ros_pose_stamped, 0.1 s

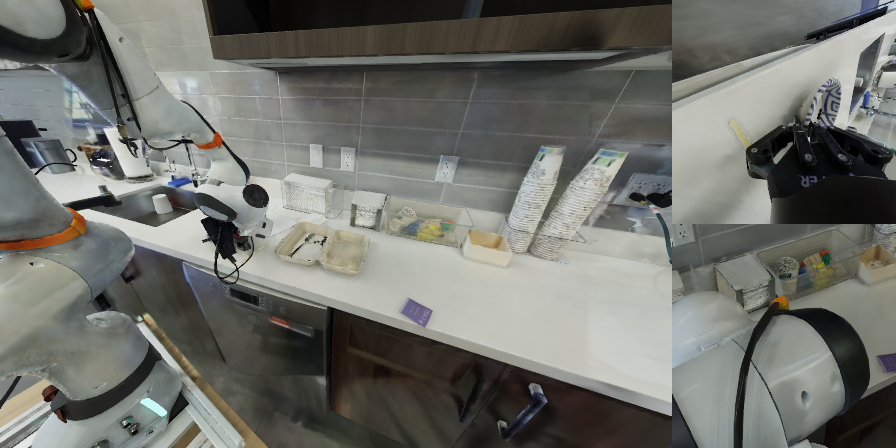R 399 216 28, 11 66 -74, 10 74 67, 13. Camera 35 -461 492, 74 47 -49, 55 -84 3
pose: {position: {x: 0.3990, y: 0.2156, z: 0.0283}, orientation: {x: 0.066, y: 0.931, z: 0.357, w: 0.034}}
gripper: {position: 0.0131}

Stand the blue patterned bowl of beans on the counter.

pose: {position: {x: 0.3995, y: 0.2138, z: 0.0230}, orientation: {x: 0.073, y: 0.930, z: 0.359, w: 0.036}}
gripper: {position: 0.0132}
